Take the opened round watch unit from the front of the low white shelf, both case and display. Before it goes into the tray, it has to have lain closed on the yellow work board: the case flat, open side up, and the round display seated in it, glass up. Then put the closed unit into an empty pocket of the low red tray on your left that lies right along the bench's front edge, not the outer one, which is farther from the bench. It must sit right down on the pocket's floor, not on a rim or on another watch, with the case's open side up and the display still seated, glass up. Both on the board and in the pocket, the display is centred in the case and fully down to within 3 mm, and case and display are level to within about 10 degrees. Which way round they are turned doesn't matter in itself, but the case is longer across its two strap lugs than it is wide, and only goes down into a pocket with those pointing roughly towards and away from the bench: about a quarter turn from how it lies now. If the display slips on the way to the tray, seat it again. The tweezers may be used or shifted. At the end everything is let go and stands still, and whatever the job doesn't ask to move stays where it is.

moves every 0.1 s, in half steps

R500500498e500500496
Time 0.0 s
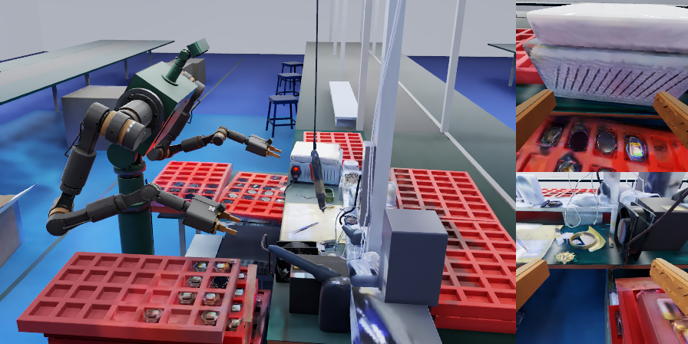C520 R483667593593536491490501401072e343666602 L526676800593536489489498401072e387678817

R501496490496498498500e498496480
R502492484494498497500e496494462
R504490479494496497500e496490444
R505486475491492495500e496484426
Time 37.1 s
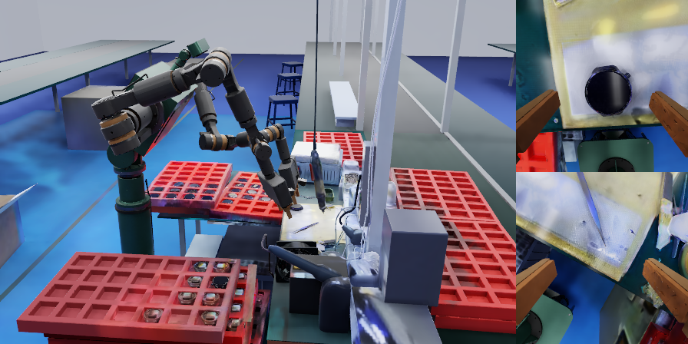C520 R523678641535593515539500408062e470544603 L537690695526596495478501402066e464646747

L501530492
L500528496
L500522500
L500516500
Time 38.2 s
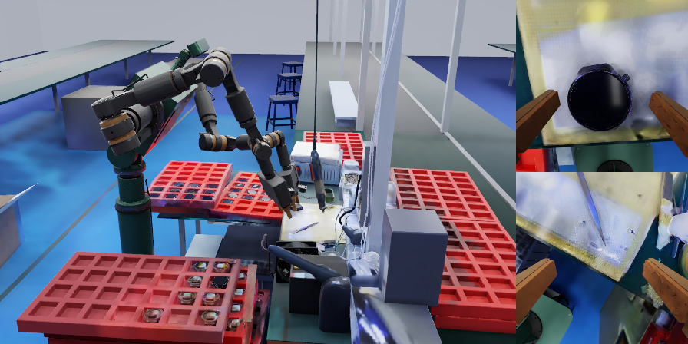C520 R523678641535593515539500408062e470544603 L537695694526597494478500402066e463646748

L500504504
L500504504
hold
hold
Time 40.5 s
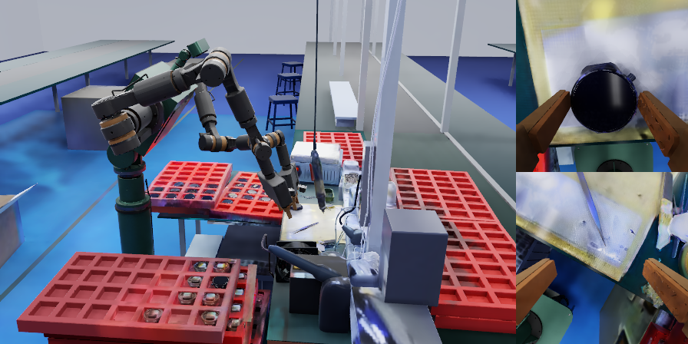C520 R523678641535593515539500408062e470544603 L537695695525597494479500402048e462648749

L484482518
L469478532
L446484554500504500500
L426492573
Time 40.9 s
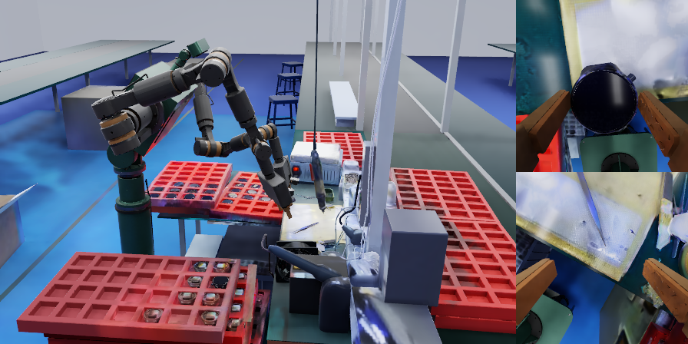C520 R523678641535593515539500408062e470544603 L528691704525597494477500403048e456656752

L417502582500504500500
L415500586
L423514589500504500500
L436524590500506502500
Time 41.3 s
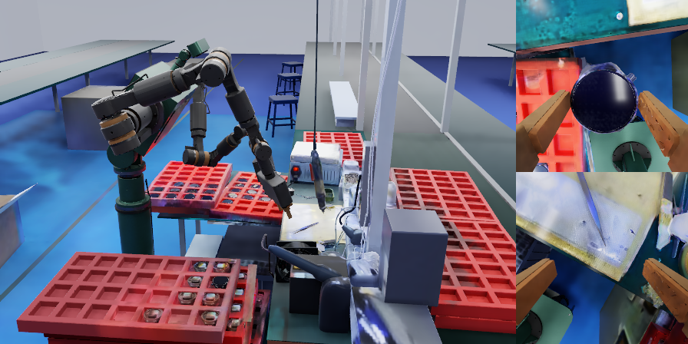C520 R523678641535593515539500408062e470544603 L512692723525596493474500403048e442669762

L448538596500506502500e441550563
L457550601500506500500e438548571
L463558597
L468562590500504500500
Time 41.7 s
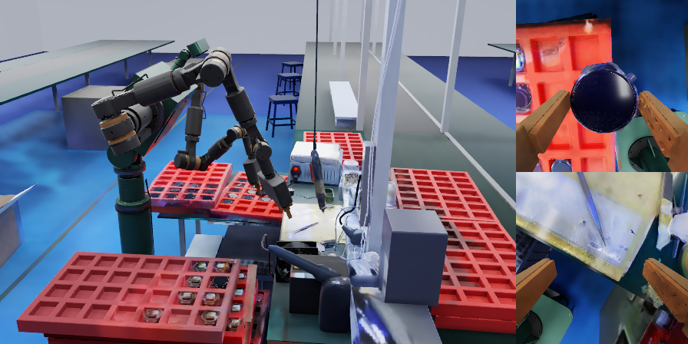C520 R523678641535593515539500408062e470544603 L503702744525596492470500405048e430679777

L475568565
L482570540
L490558521
L497548508
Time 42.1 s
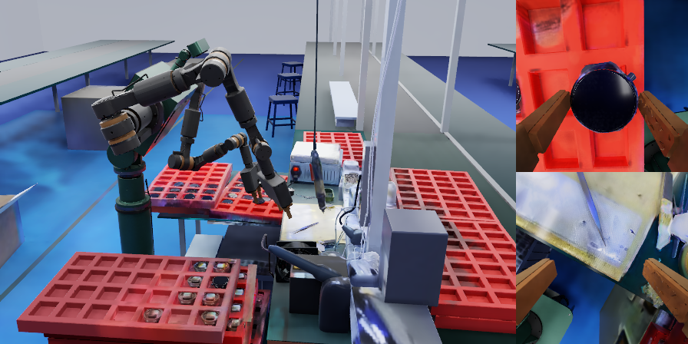C520 R523678641535593515539500408062e470544603 L501715751526596492469500405048e422683787

L498532502
L498518502
L500508500
hold
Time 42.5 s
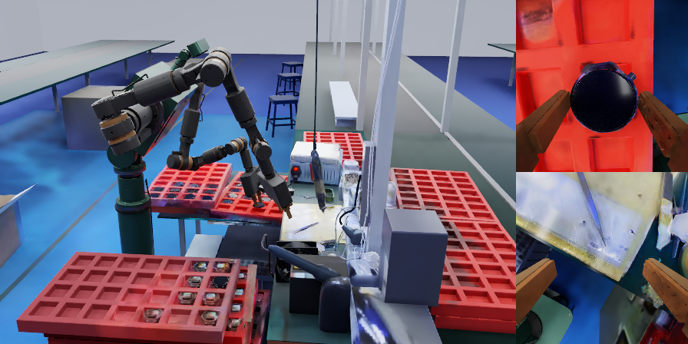C520 R523678641535593515539500408062e470544603 L501719751525596492469500405048e420683789

hold
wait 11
L498504498
L498508498
L498512498502502502500
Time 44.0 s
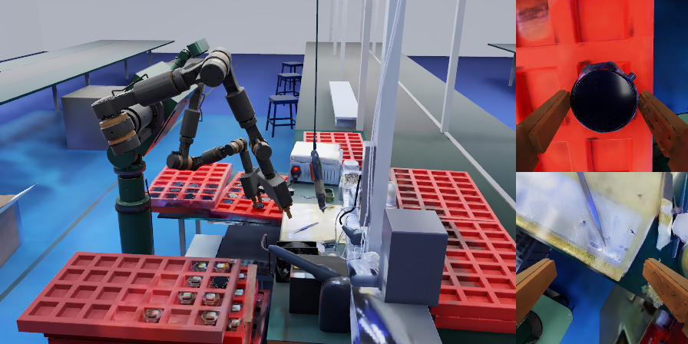C520 R523678641535593515539500408062e470544603 L500720751525597492469500405048e420683789

L498516496
L500512498
L500508500
hold
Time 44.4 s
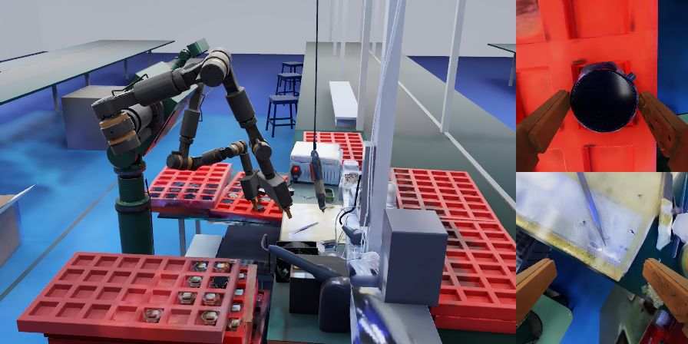C520 R523678641535593515539500408062e470544603 L500722751525597493468501405048e420683789

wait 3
L500502502
L500504502
L500508500498500500500
L500510500
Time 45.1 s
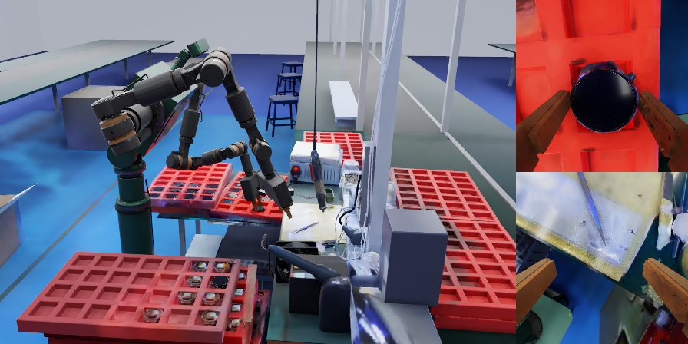C520 R523678641535593515539500408062e470544603 L500723751525597492468500405048e419683790

L500508502
L500504500
hold
hold
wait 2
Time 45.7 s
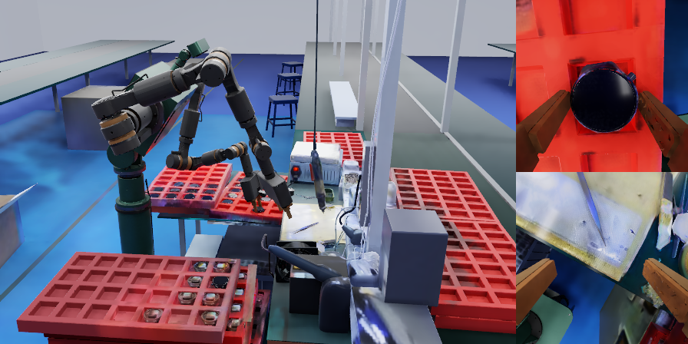C520 R523678641535593515539500408062e470544603 L500724751524597492468500405048e419683790

L500502500500500498514
L500500500500500500509
hold
hold
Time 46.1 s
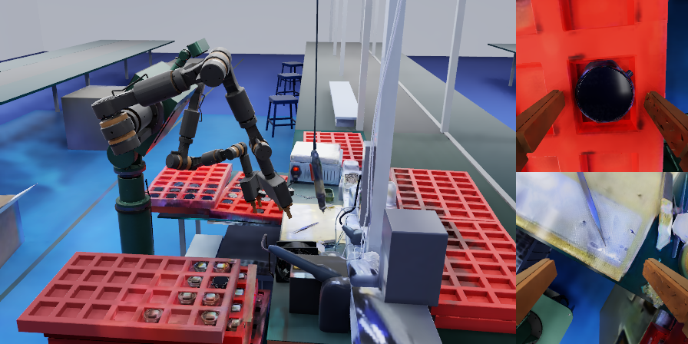C520 R523678641535593515539500408062e470544603 L500724751524597492469500405058e419683790

hold
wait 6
L500496502
L500490502
L496468500
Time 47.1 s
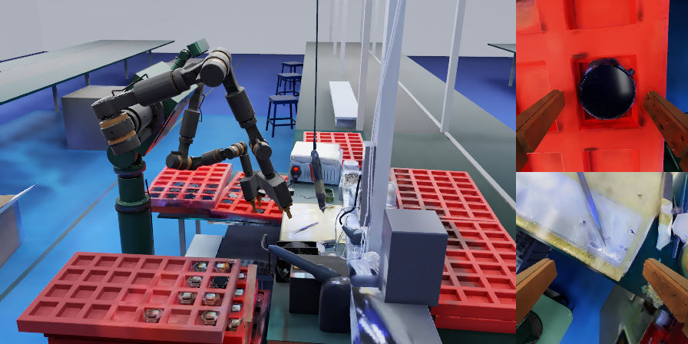C520 R523678641535593515539500408062e470544603 L499723752524597493469500405058e419683790

L492450499
L488438497498500498505
L484432500498500498505
L488450499
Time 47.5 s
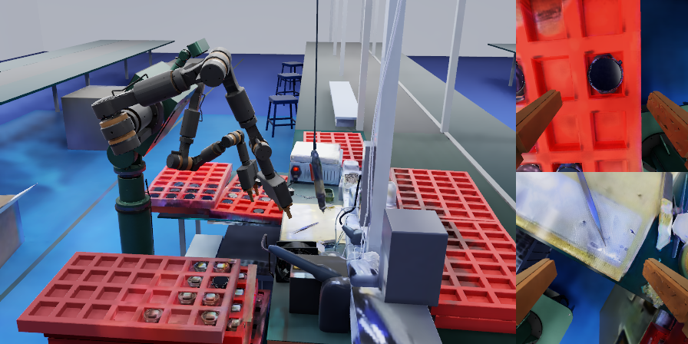C520 R523678641535593515539500408062e470544603 L496710752524597492469500405062e421683787

L496470498
L498486500
hold
hold
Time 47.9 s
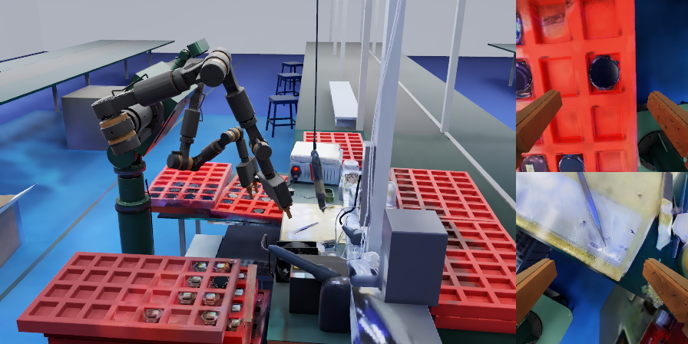C520 R523678641535593515539500408062e470544603 L496708752524597492469500405062e422682786

hold
hold
hold
hold
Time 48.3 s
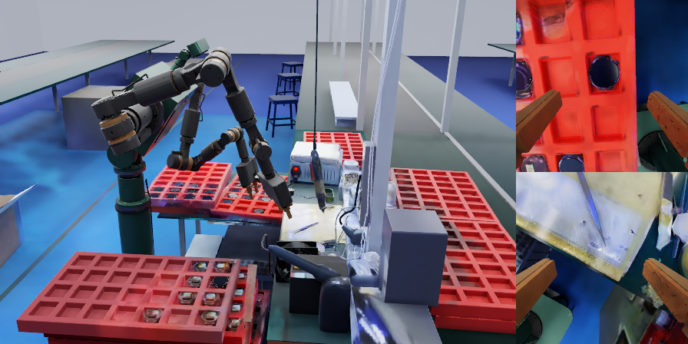C520 R523678641535593515539500408062e470544603 L496708752524597492469500405062e422682786

hold
hold
hold
hold
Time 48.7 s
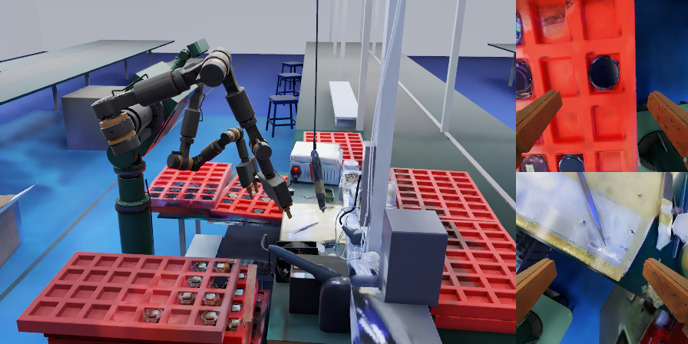C520 R523678641535593515539500408062e470544603 L496708752524597492469500405062e422682786

hold
hold
hold
hold
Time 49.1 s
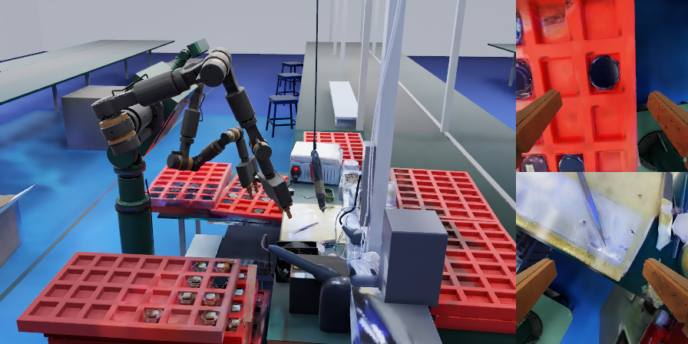C520 R523678641535593515539500408062e470544603 L496708752524597492469500405062e422682786

done
